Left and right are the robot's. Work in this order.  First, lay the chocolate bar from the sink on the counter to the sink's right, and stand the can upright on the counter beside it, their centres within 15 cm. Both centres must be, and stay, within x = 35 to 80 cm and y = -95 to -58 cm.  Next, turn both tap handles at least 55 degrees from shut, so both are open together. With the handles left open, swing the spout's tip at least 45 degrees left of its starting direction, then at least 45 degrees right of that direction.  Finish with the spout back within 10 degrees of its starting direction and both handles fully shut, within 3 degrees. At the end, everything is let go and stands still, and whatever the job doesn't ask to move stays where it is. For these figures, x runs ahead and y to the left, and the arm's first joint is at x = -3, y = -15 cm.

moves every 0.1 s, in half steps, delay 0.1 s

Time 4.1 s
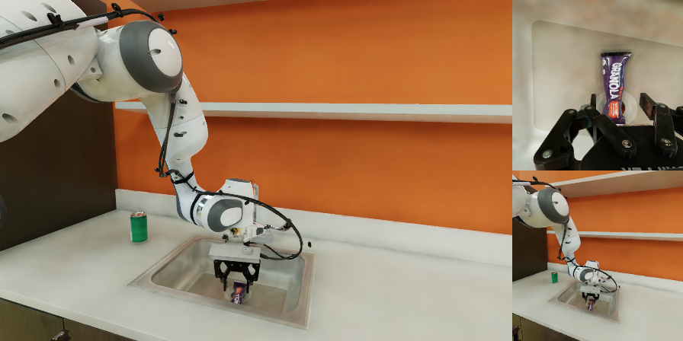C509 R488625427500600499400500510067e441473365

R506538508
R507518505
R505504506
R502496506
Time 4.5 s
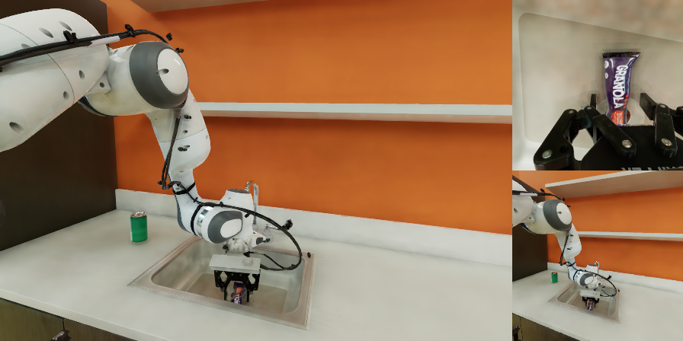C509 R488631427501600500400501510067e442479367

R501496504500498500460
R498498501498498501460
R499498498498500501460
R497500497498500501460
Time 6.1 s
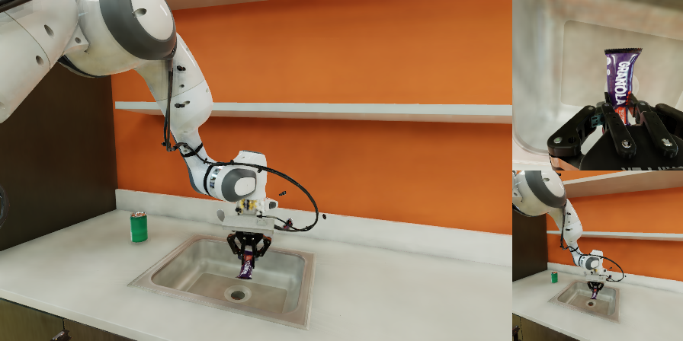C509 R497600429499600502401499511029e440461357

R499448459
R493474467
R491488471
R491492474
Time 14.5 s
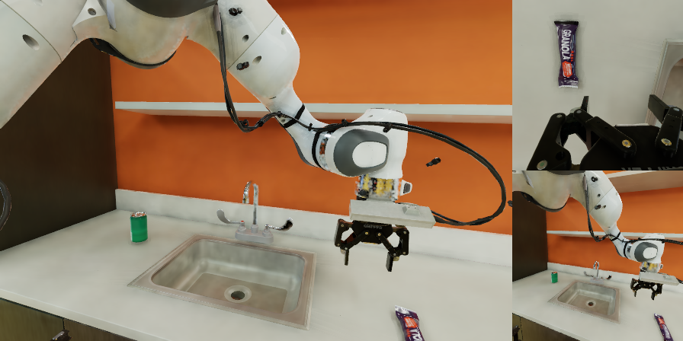C509 R558575386502600505403500522087e460457338

R306482564506488500500
R310478566507488499500
R314474567507488499500
R317472568507488499500
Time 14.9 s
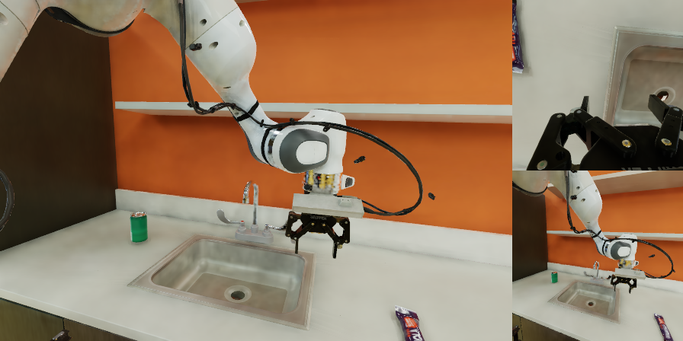C509 R531575399501600508401500517087e447448337

R321472567507488499500
R324474567509488498500
R325474566509486498500
R327476567507486496500
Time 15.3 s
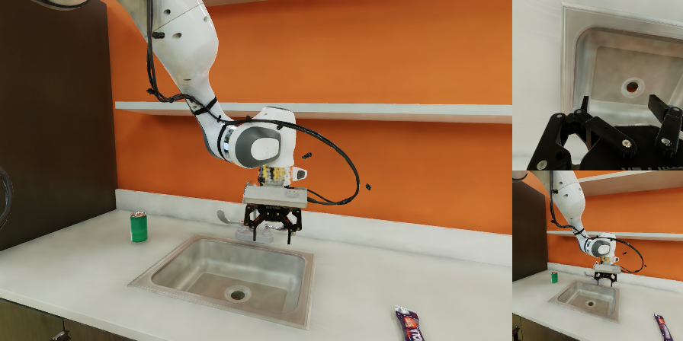C509 R508574410500599511401499512087e439443335

R329476567506488498500
R331476569507488499500
R335476571507488499500
R338476571509488498500
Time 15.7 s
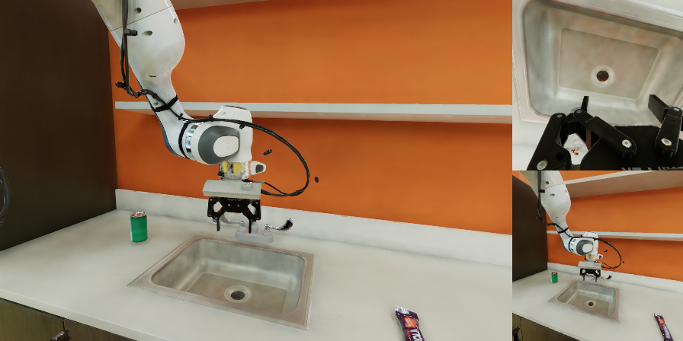C509 R479573425499599515400499505087e430440334

R340478571507488496500
R339478572507488496500
R340480574507488499500
R341480576507488499500
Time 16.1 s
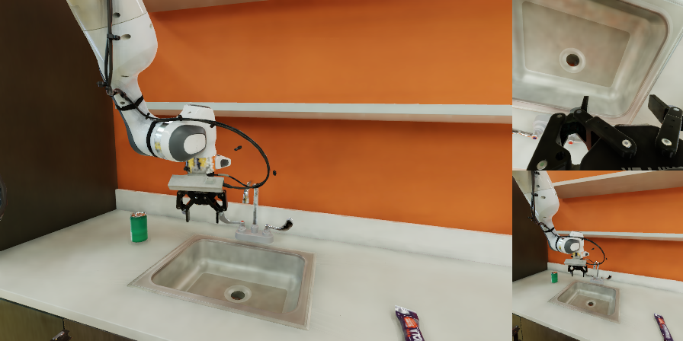C509 R454571437499598519400499499087e424440335

R345480580507488499500
R348482586507488499500
R348488593506488498500
R348496599506488498500
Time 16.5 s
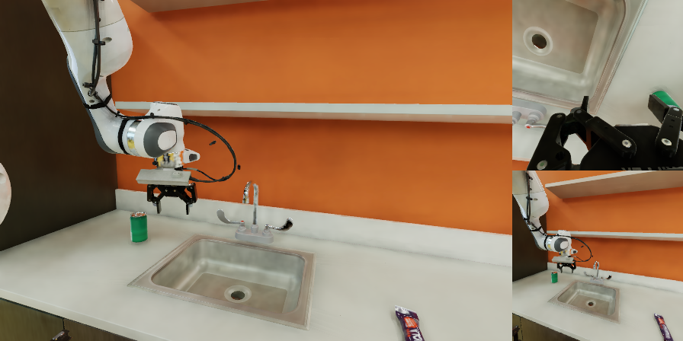C509 R432569446497598522400498494087e419441337

R351510599506490498500
R351522599504492499500
R370534588504494499500
R387540579
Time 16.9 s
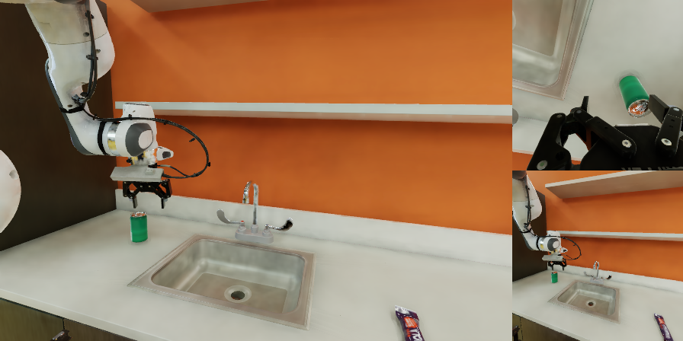C509 R405570459496597524401499489087e412445345

R418538564
R440532553
R468516540
R488504529
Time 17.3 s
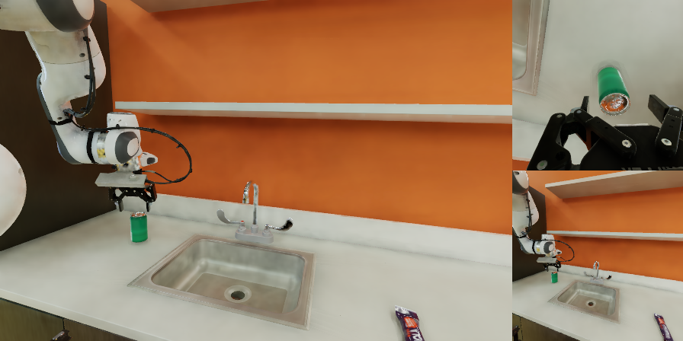C509 R393577465495597525401498488087e407451351

R500496521
R503492516
R503492513
R502494512
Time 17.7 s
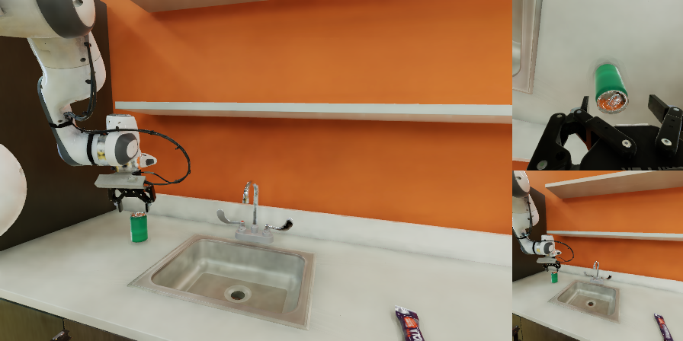C509 R393576467496597525401499488087e407452353

R502496509
R501500504
hold
hold
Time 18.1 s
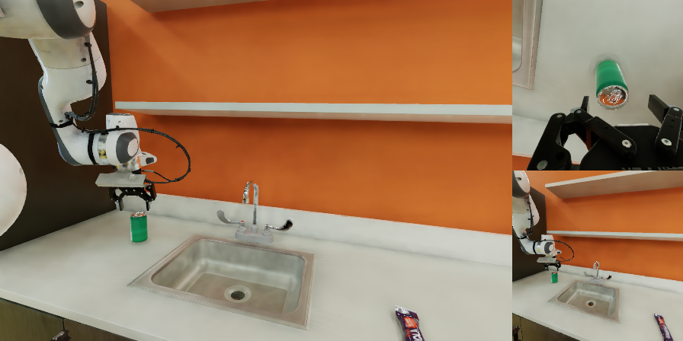C509 R393576468496596526401500488087e407452353

hold
R499500496
R499498496
R497498497
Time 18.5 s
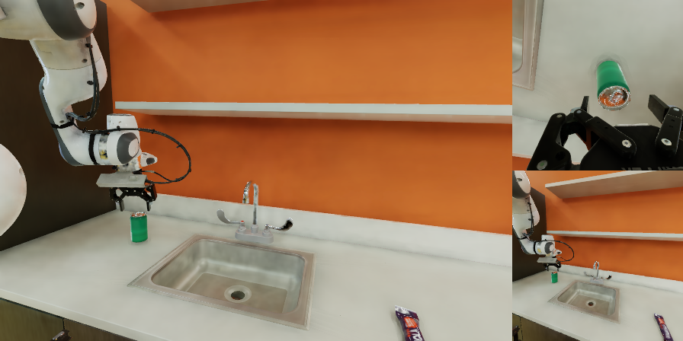C509 R393576468497597526401500488087e407452353

hold
hold
hold
hold
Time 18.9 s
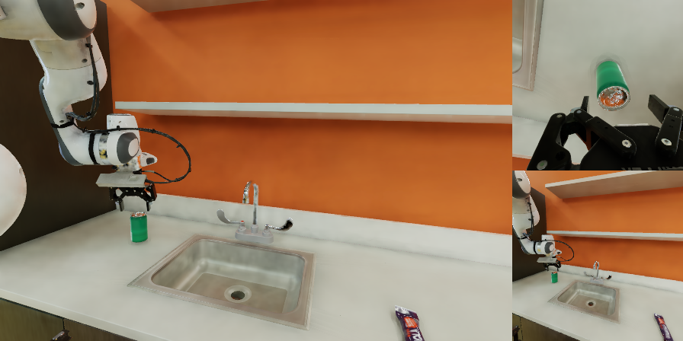C509 R393576468497597525401500488087e407452353

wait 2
R500512503
R501524507
R500546516
R501562526
R499566530
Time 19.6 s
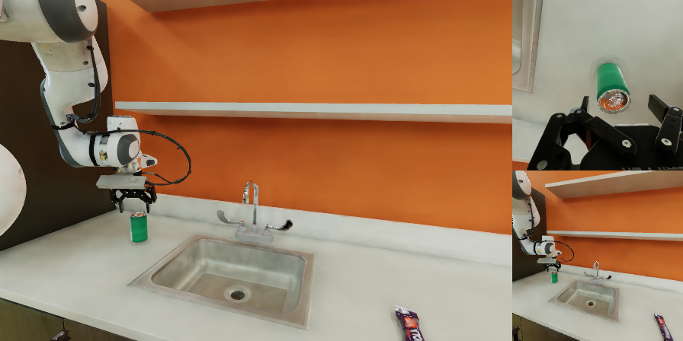C509 R393580468497597524401499488087e407454355

R499560533
R497550531
R496542529507498499500
R496528527507498499500
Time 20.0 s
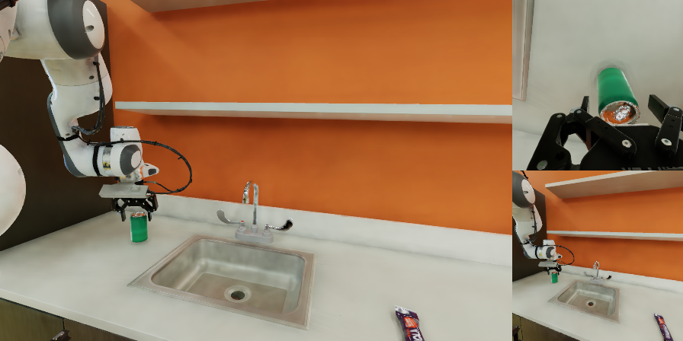C509 R393588470497597523401500488087e406459359

R497518521507498499500
R497508518506498500500
R497504515506498500500
R499504514506498500460
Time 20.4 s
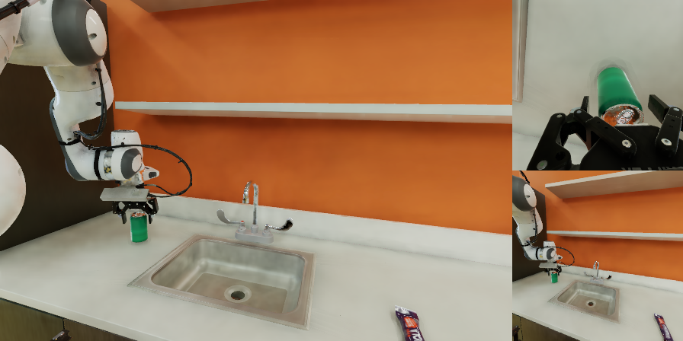C509 R393589471497597523401500488087e406461361

R499506511504498499460
R499506511504498499460
R499506508504498499460
R500504506502498499460
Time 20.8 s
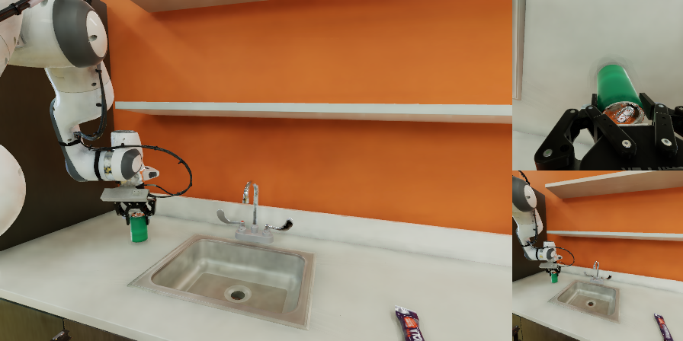C509 R393589472497597524401500488062e406461361

R500498500502498499460
R502482499502498499460
R505468496502500499460
R506442495
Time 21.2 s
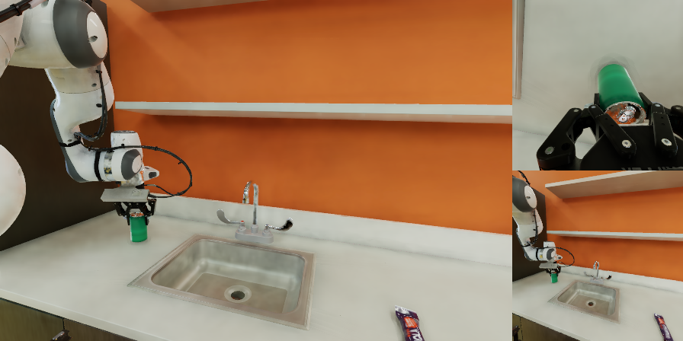C509 R393589472497597525401500488059e406461361

R509418492
R511410488
R513414481
R514436473
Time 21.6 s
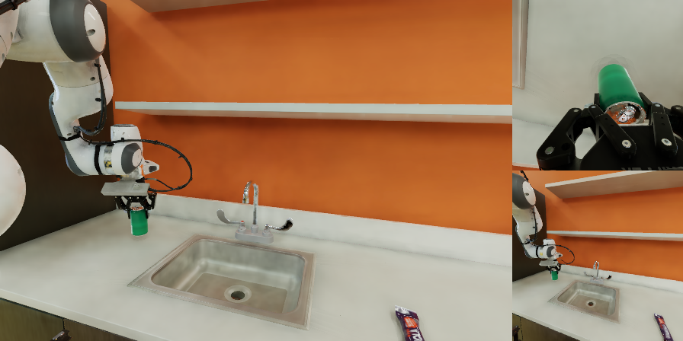C509 R393581475496596528401500488059e406458359

R512458471
R513474468493498498490
R511482470493498498490
R510484471
